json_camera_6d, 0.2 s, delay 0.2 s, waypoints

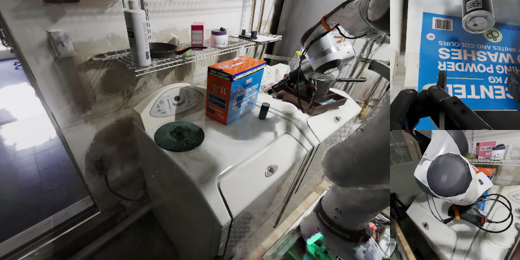R 395 -206 975, -62 31 72, -57 46 -68, 68. Camera 562, 1 -81 -58
{"arm": {"position": [0.395, -0.206, 0.975], "rotation": [0.547, 0.830, 0.107, -0.567, 0.462, -0.682], "gripper": 0.068}}

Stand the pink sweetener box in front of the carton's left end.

{"arm": {"position": [0.352, -0.295, 0.896], "rotation": [0.535, 0.839, -0.096, -0.712, 0.387, -0.586], "gripper": 0.076}}
